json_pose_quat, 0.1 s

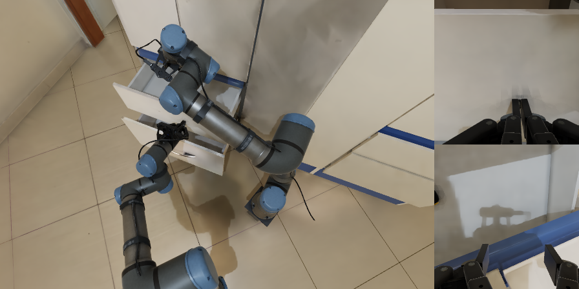R 664 -375 608, 45 -24 -86, 89 21 41, 60. L 536 -261 421, 32 -86 -41, -94 -35 0, 4. Camera 81 4 1301, 27 -30 -91, -74 -67 0
{"right": {"position": [0.664, -0.375, 0.608], "rotation": [0.258, 0.625, 0.734, 0.059], "gripper": 0.060}, "left": {"position": [0.536, -0.261, 0.421], "rotation": [0.311, 0.690, -0.478, 0.445], "gripper": 0.004}}

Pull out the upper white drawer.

{"right": {"position": [0.664, -0.376, 0.608], "rotation": [0.259, 0.625, 0.734, 0.060]}, "left": {"position": [0.536, -0.265, 0.422], "rotation": [0.312, 0.689, -0.479, 0.445], "gripper": 0.000}}
